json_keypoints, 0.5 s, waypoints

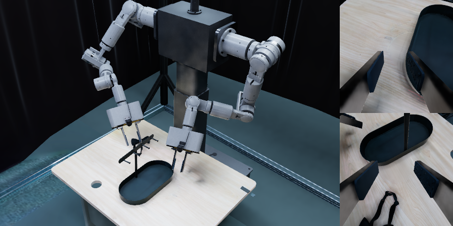R 408 -22 129, 24 62 -74, 88 -46 -10, 56. L 367 222 76, 63 24 -74, 36 -93 0, 36. Base. Camera 1365 1062 1276, -62 -55 -56, -66 75 0
{"right": {"points": [378.6, -96.3, 217.8, 374.1, -3.9, 132.4, 441.2, -39.1, 124.7]}, "left": {"points": [291.9, 193.8, 165.2, 377.4, 196.0, 76.5, 357.3, 248.5, 76.2]}, "base": [0.0, 0.0, 0.000]}

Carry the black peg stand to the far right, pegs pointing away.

{"right": {"points": [470.1, -74.2, 222.8, 437.6, 22.5, 149.0, 513.5, 17.3, 148.0]}, "left": {"points": [293.2, 182.4, 158.5, 378.4, 185.5, 69.4, 357.8, 237.7, 69.3]}}
